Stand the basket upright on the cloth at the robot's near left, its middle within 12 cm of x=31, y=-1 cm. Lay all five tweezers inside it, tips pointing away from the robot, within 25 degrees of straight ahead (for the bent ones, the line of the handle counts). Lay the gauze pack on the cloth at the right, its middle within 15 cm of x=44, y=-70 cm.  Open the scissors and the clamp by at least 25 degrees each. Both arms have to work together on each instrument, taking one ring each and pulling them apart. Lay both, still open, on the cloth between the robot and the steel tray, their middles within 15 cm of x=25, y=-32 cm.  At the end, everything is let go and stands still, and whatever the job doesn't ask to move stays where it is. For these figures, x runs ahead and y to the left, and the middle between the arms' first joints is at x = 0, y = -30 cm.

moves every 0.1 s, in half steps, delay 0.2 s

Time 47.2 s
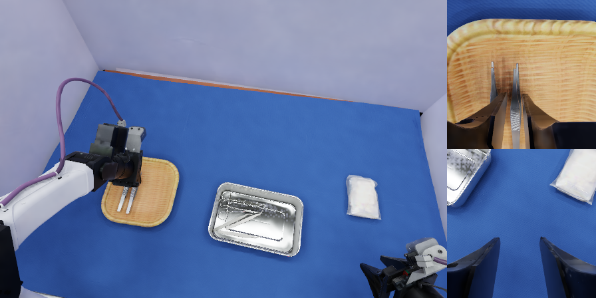C563 R582649265473554580595501531044 L438680320505592539599500487017

L541398493504512498500
L567418481504522498500
L584450464501530498500
L595472457498536499500
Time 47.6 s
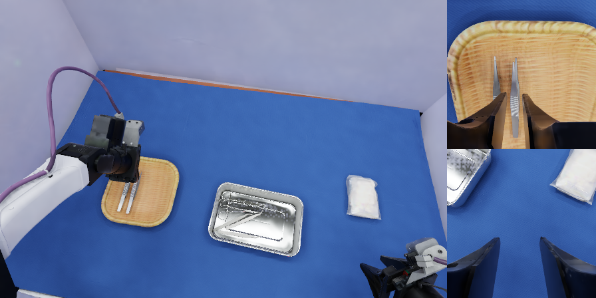C563 R582649265473554580595501531044 L441670321506591540599500484017

L595476460498536499500
L594474464500534497500
L597472467503534497500
L600470470503534497500
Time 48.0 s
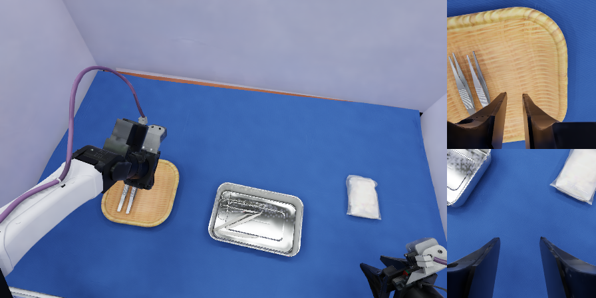C563 R582649265473554580595501531044 L456669314512592536594501465017

L600472470503536497500
L600474470501536496500
L598482468500536497500
L598488466497536497500
